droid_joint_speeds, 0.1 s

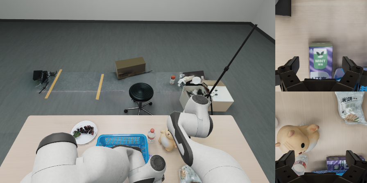R joints -6 -36 6 -152 4 116 40, 349 -248 304, -1 0 -100, -100 -3 1, 85. L joints -62 -8 -6 -163 -2 155 64, 136 -84 105, -1 1 -100, -8 100 1, 72. Camera -74 1 1110, 68 4 -73, 8 -100 2

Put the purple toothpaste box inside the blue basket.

[0.00, 0.00, 0.00, 0.00, 0.00, 0.00, 0.00, 0.00, 0.01, 0.41, -0.03, 0.00, 0.11, 0.41, -0.13, 0.15]
